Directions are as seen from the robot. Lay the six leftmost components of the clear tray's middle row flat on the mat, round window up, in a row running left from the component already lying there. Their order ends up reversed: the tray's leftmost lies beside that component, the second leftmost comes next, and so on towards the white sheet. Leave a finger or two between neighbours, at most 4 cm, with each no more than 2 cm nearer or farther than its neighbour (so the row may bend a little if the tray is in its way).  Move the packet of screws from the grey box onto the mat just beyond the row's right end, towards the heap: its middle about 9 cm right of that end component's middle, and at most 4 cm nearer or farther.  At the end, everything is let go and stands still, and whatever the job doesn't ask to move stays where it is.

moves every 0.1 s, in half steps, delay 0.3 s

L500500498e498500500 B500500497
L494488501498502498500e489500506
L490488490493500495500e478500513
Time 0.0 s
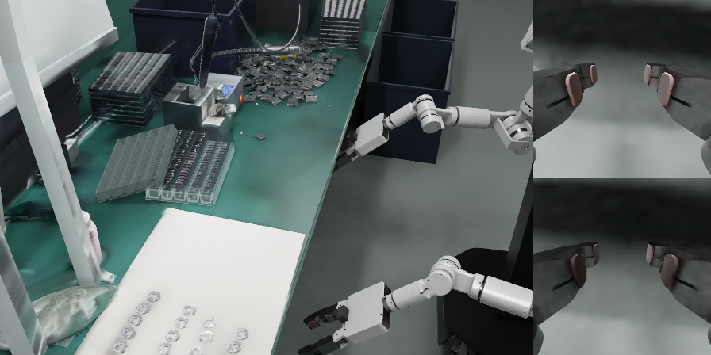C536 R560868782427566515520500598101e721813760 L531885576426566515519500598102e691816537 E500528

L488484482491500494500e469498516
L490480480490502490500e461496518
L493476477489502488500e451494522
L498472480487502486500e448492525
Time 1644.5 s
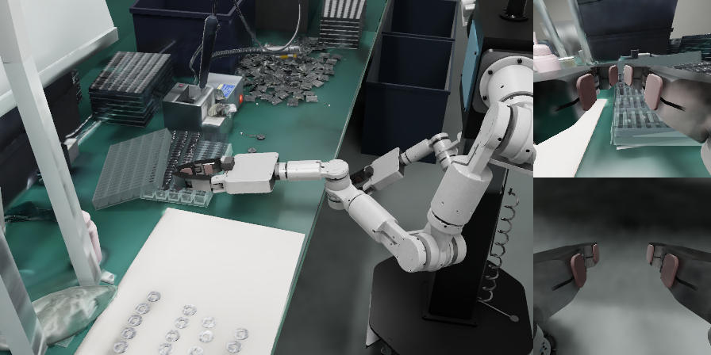C536 R577900771427567515520499598101e710772723 L439775628402515515516511598030e590771542 E500528

hold
L500502500
L500506500
L498504498
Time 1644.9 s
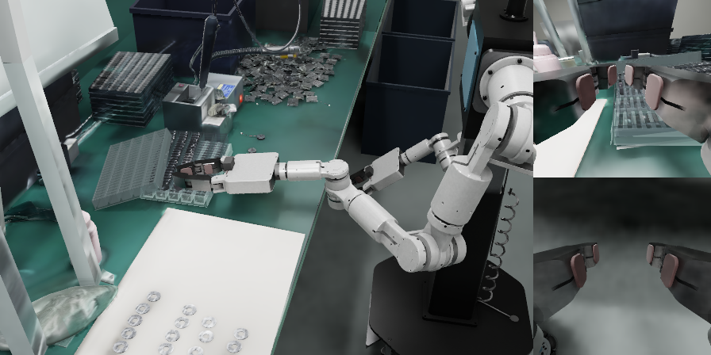C536 R577900771427567515520499598101e710772723 L439775628402515515516511598023e590771542 E500528

L500504498
L500506500
hold
L500504500
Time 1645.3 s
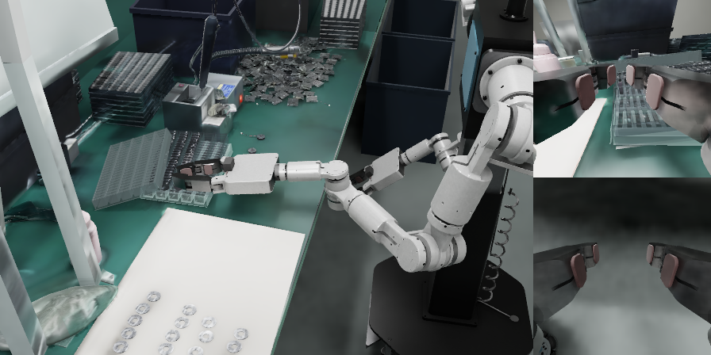C536 R577900771427567515520499598101e710772723 L439775628402515515516511598025e590771542 E500528

L500504500
hold
L500504498
L500504498
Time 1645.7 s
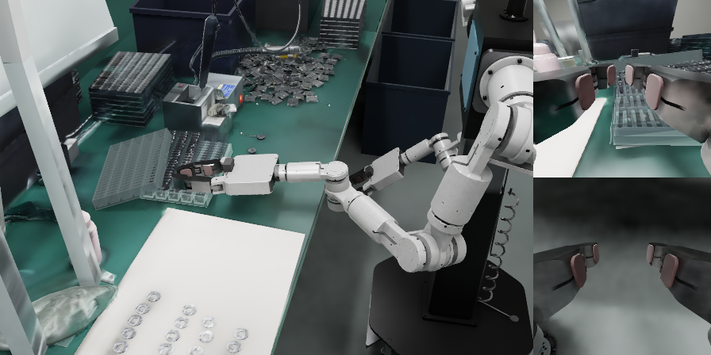C536 R577900771427567515520499598101e710772723 L439776628402515515516511598027e590771542 E500528

hold
hold
hold
hold
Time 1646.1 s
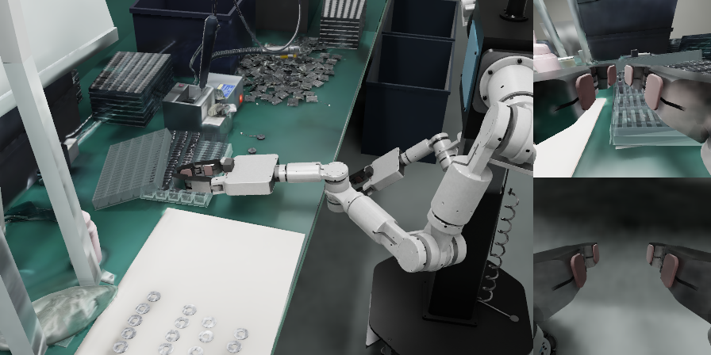C536 R577900771427567515520499598101e710772723 L439776628402515515516511598029e590771542 E500528

hold
hold
L500500500499500496500
L500500500498500492500
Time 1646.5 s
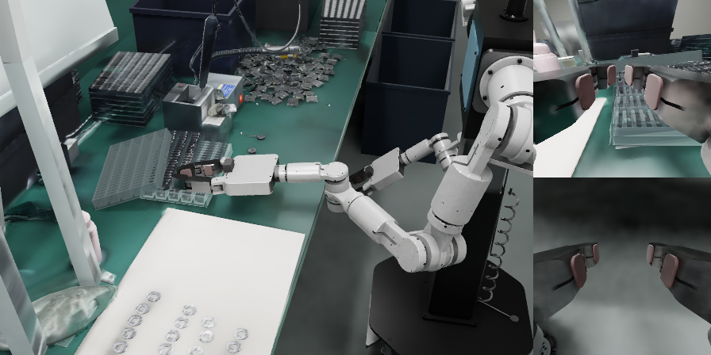C536 R577900771427567515520499598101e710772723 L439776628402515515516511598029e590771543 E500528

hold
L500500502
hold
hold
hold
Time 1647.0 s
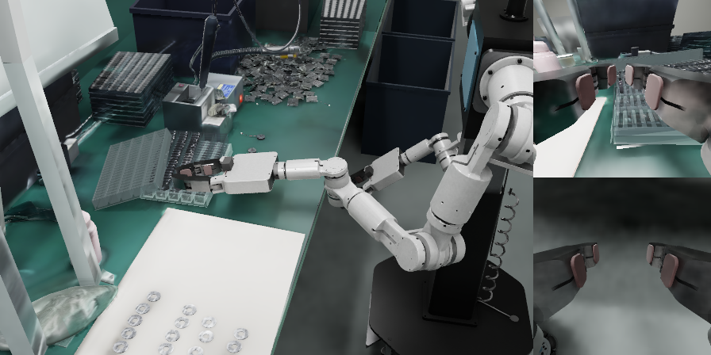C536 R577900771427567515520499598101e710772723 L439776628403518515517511598029e589770543 E500528

hold
L500500500499500496500
L500500500499500494500
hold
hold
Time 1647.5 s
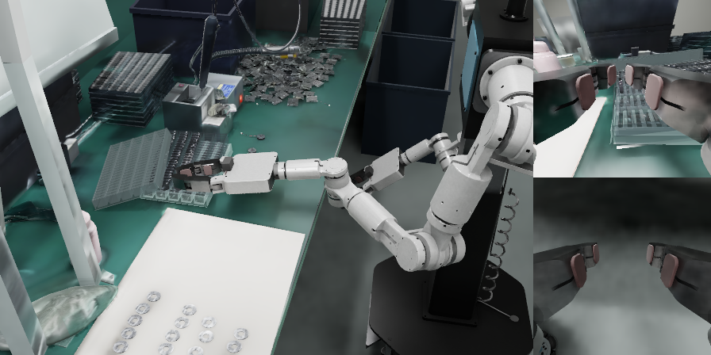C536 R577900771427567515520499598101e710772723 L439776628403519515517511598029e589770543 E500528

hold
hold
hold
hold
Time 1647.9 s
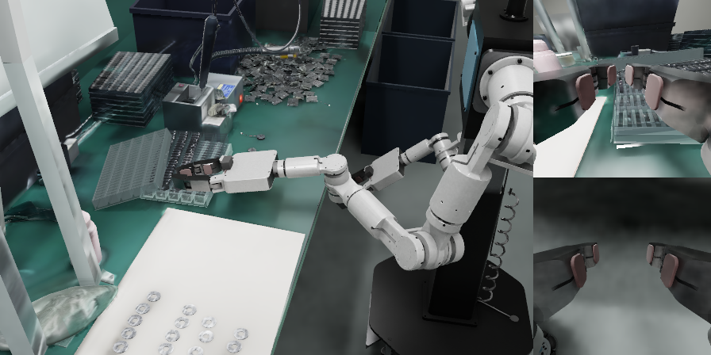C536 R577900771427567515520499598101e710772723 L439776628403520515517511598029e589770543 E500528

hold
L500502500499500496500
L498502500499500494500
hold
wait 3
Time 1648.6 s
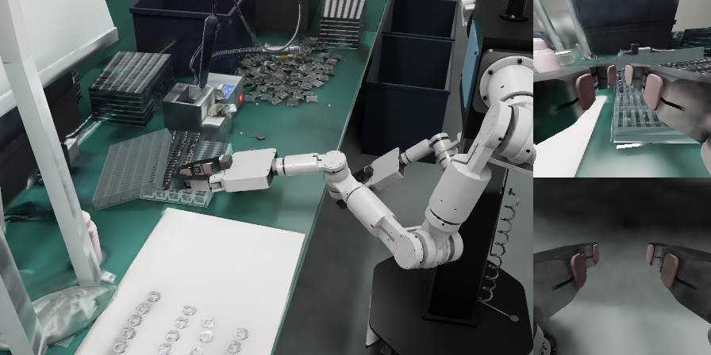C536 R576900771427567515520499598101e710772723 L438776628404522515517510598028e588770544 E500528

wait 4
L500500498500500500493
L498500498500500500494
hold
hold
L498502500
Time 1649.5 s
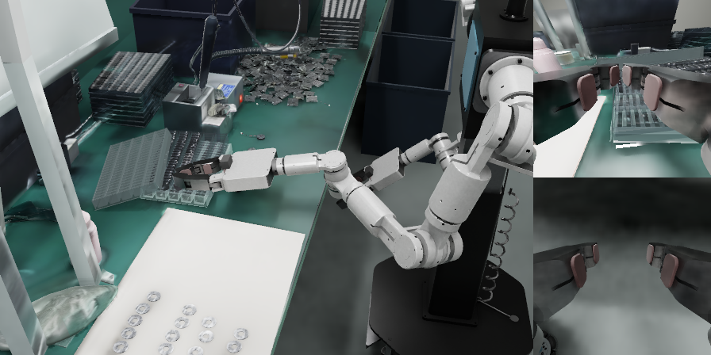C536 R576900771427567515520499598101e710772723 L438777628404523515517511598020e588769544 E500528

hold
hold
hold
hold
hold
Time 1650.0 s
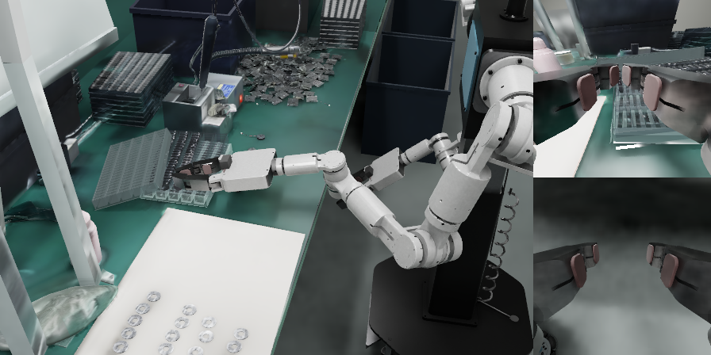C536 R576900771427567515520499598101e710772723 L438777628404523515517510598021e588769544 E500528

L500498500
L500496500
L500496500
L500496500
L500494500
L498494500
L498494500
L500494500
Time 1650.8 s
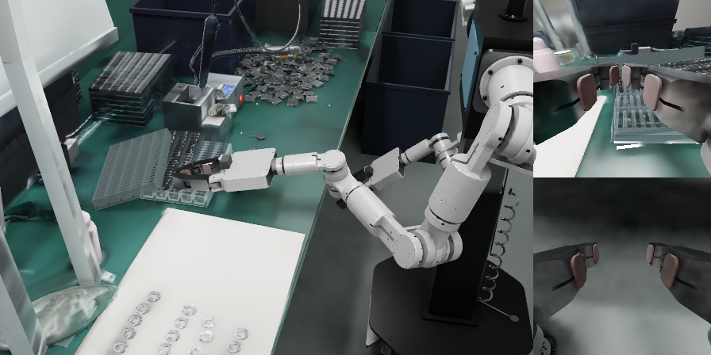C536 R576900771427567515520499598101e710772723 L438777628404523514517511598021e588769544 E500528

L500494500
L500494500
L500494498
L498494500
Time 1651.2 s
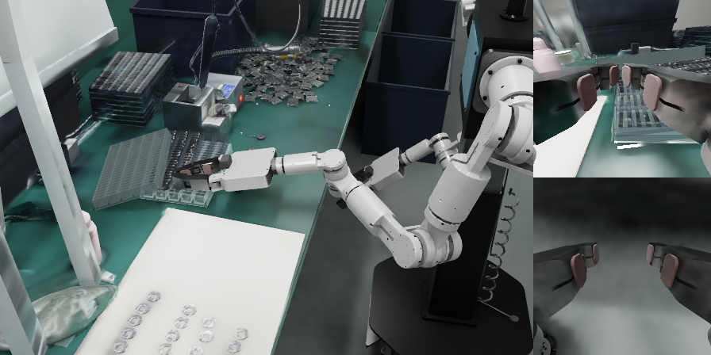C536 R577900771427567515520499598101e710772723 L438777628404523514517511598021e588769544 E500528

L498494500
hold
hold
hold
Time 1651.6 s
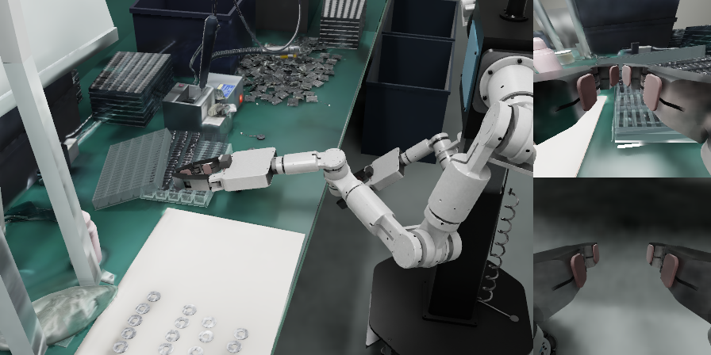C536 R577900771427567515520499598101e710772723 L438776628404524514517511598021e587769544 E500528

L500496500
L500494500
L498494498
L500496500
L500496500
L500494500
hold
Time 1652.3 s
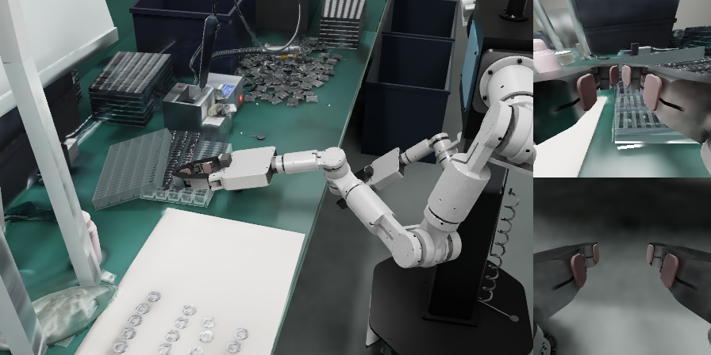C536 R577900771427567515520499598101e710772723 L438776628404524514517511598021e587769544 E500528

hold
hold
hold
L498490500511496492540
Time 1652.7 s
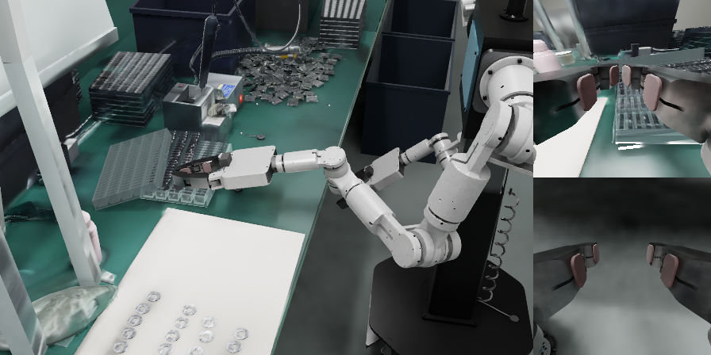C536 R577900771427567515520499598101e710772723 L438775628404524514517511598021e587769545 E500528

L494480501520494486540
L495482515513496485535
L498490521503498485523
L501492524501498485506
L499492525501498485500
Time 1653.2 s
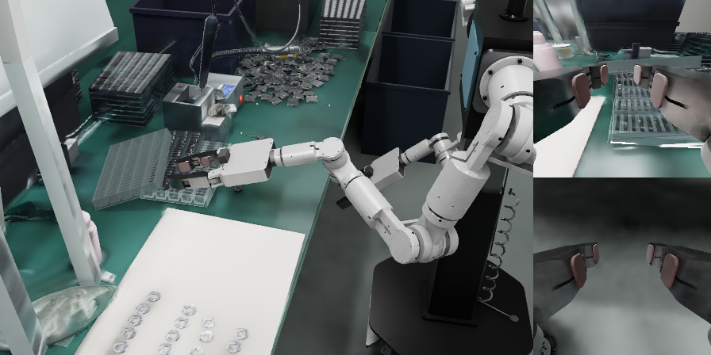C536 R576900771427567515520499598101e710772723 L438773628406531513514502599077e585767549 E500528

L500494520502500489500
L499494515502500491521e476478511
L501500514500498490521e472474512
L501496514500498492505
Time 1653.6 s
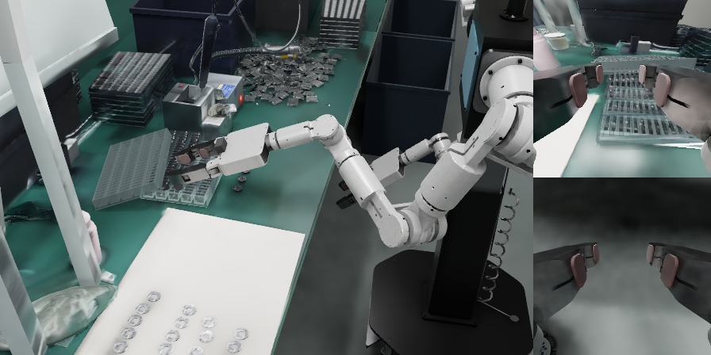C536 R576900771427567515520499598101e710772723 L438771634409540514514499599083e580762557 E500528

L501496514500500492500
L500498512500500492500
L500496512501500494500e476478503
L502498510501500494500e475476497
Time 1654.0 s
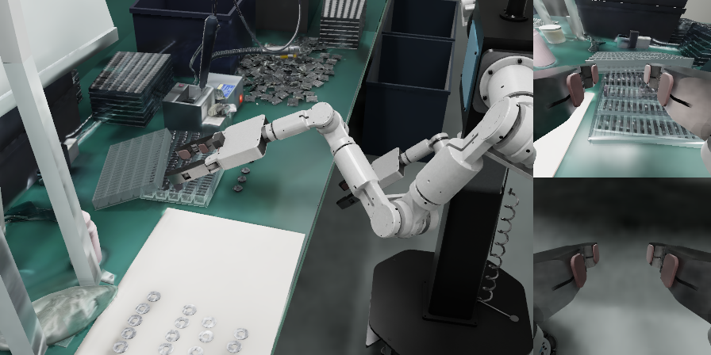C536 R576900771427567515520499598101e710772723 L439772637412547513513498599102e575758560 E500528

L499496506501500496500
L499496504
L501500504500498498500
L503502505499498496500e484484499
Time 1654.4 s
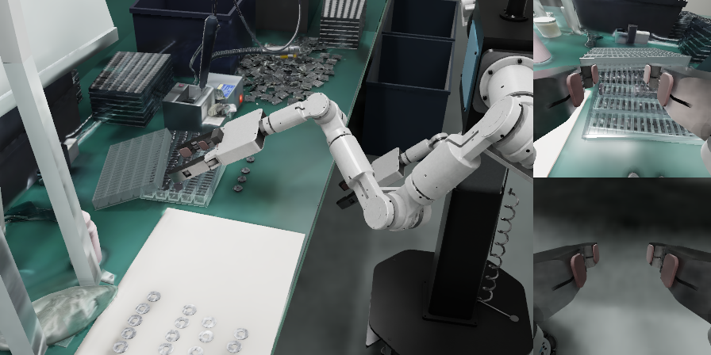C536 R576900771427567515520499598101e710772723 L439772639415551513513497599102e571754562 E500528

L503500505e482484493
L501496504500500498500
L503502504
L503502504
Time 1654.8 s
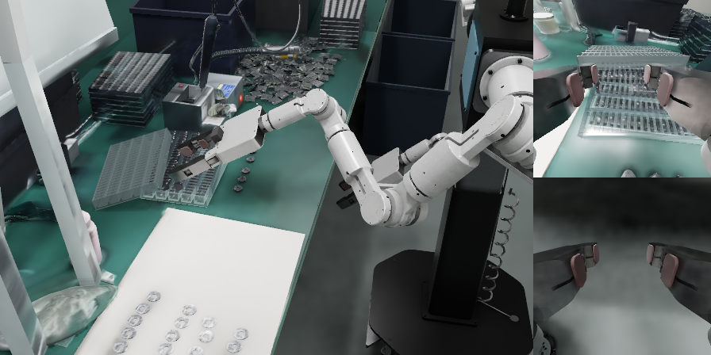C536 R577900771427567515520499598101e710772723 L439772640416552512512496599101e569752563 E500528

L503502504502500498500
L503500504e489488498
L503502505500500498500e489488498
L501500504
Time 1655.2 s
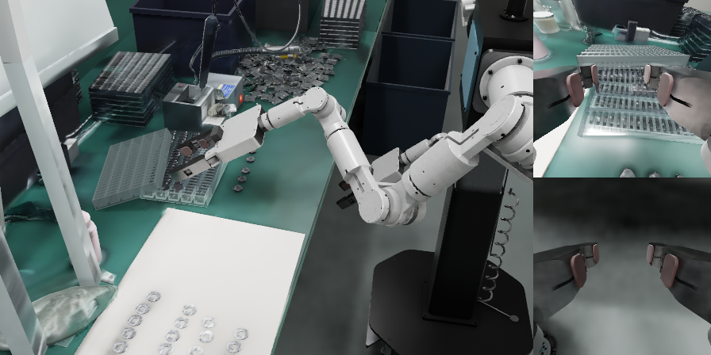C536 R577900771427567515520499598101e710772723 L440773640416554512512496599101e568751563 E500528

L503500504499500496500
L502502502
L498496502
hold
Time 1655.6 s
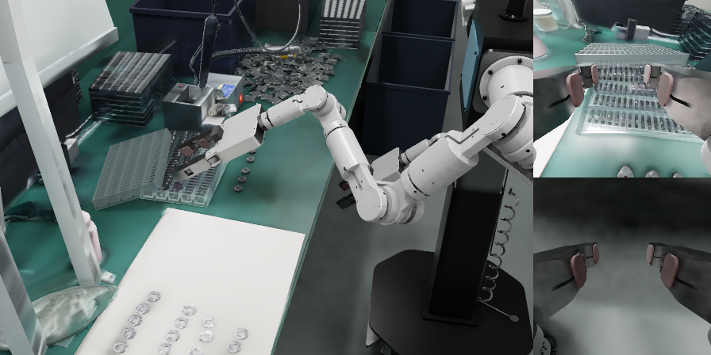C536 R576900771427567515520499598101e710772723 L441773641418556512512496599100e567749563 E500528

hold
hold
hold
hold
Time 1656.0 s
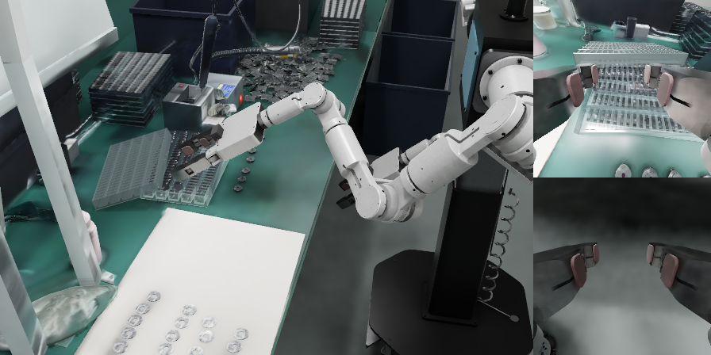C536 R577900771427567515520499598101e710772723 L440773641418556512512496599101e567749564 E500528

hold
hold
hold
hold
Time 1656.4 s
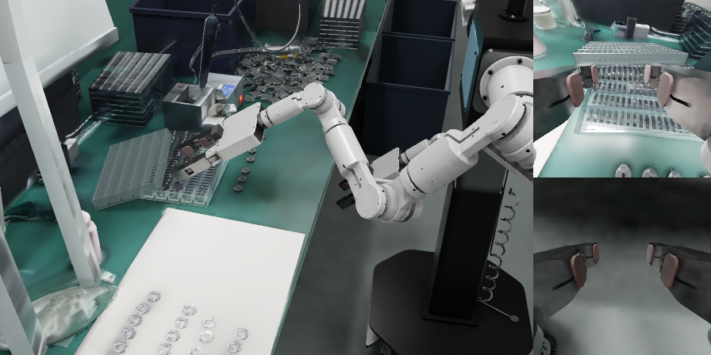C536 R577900771427567515520499598101e710772723 L440773641418556512512496599101e567749564 E500528

hold
hold
hold
hold
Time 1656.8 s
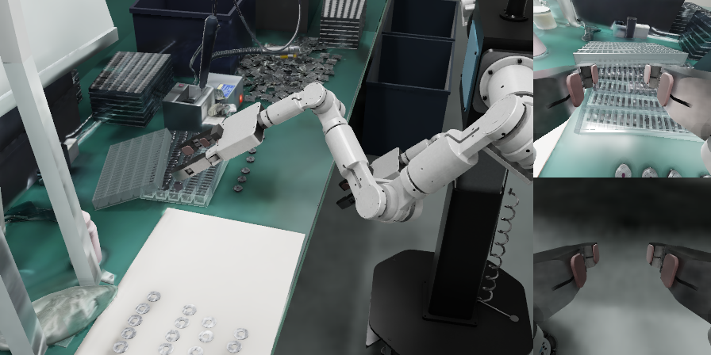C536 R577900771427567515520499598101e710772723 L440773641418556512512496599101e567749564 E500528

hold
hold
hold
hold
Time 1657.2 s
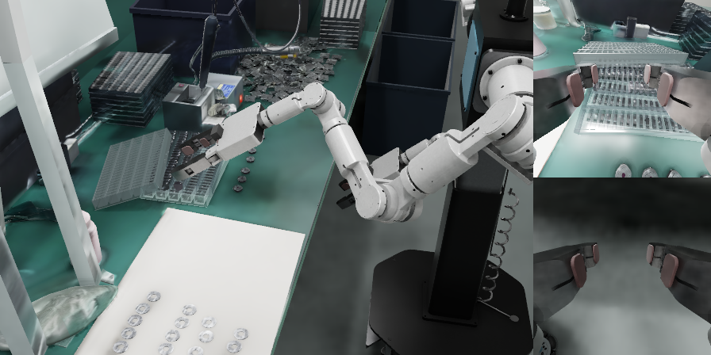C536 R577900771427567515520499598101e710772723 L440773641418556512512496599101e567749564 E500528

hold
hold
hold
hold
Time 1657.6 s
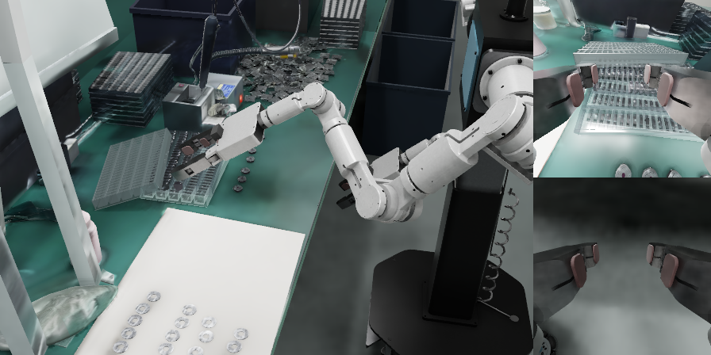C536 R577900771427567515520499598101e710772723 L440773641418556512512496599101e567749564 E500528

L498502500
L498506500
L500506500
L502504500
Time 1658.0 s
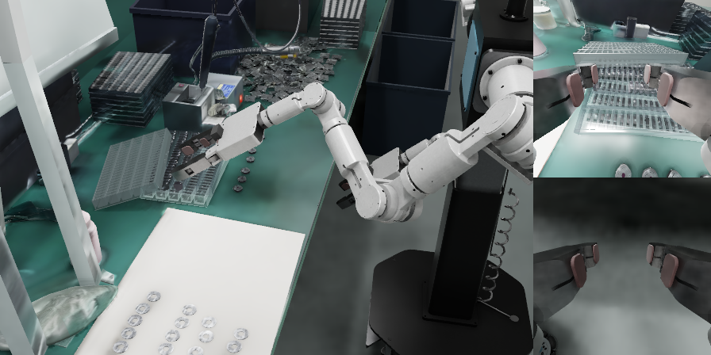C536 R577900771427567515520499598101e710772723 L440773641418556512512496599100e567749564 E500528

L500504500
L500506500
L500506498
L500504498
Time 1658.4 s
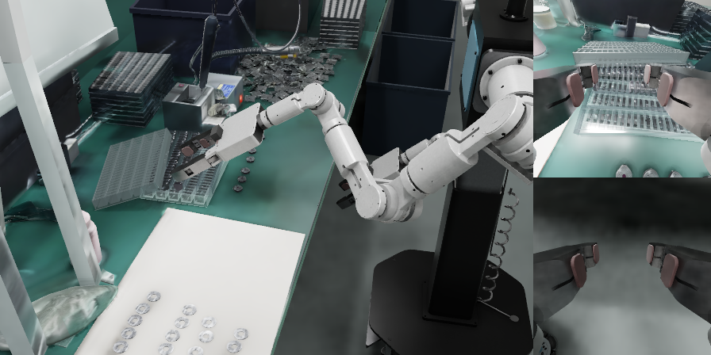C536 R577900771427567515520499598101e710772723 L440773641418556512512496599100e567749563 E500528

L500504500
L500506500
L500506500
hold
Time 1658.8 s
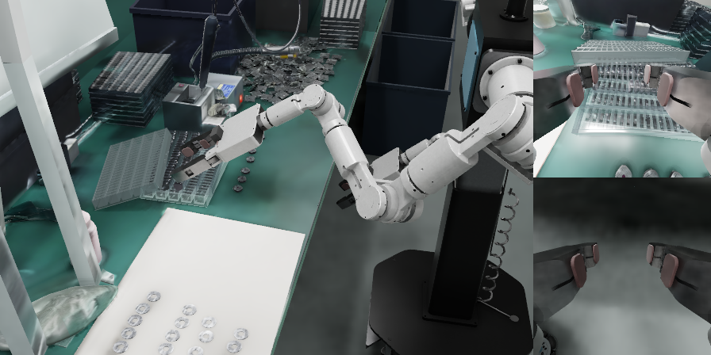C536 R577900771427567515520499598101e710772723 L440774642418556512512496599101e567749563 E500528

L500504500
L500504500
hold
hold
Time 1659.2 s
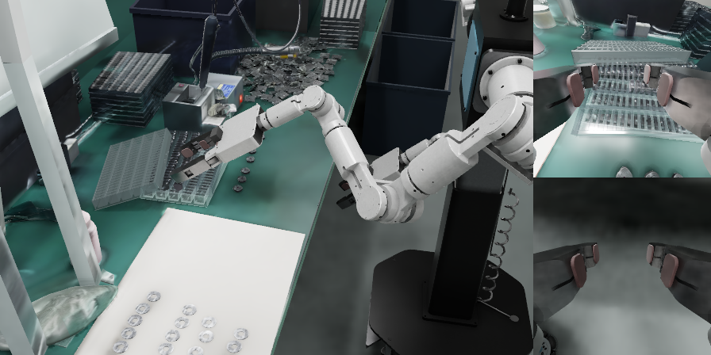C536 R577900771427567515520499598101e710772723 L440775641418555512512496599100e567749563 E500528

hold
hold
hold
hold
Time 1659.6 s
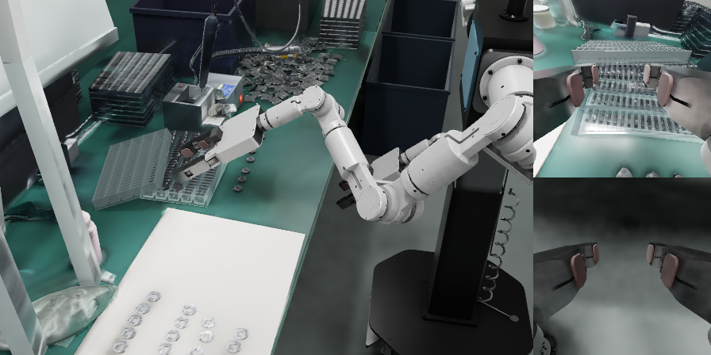C536 R577900771427567515520499598101e710772723 L440775641418555512512496599102e567749563 E500528

hold
hold
hold
L500502498500500498500
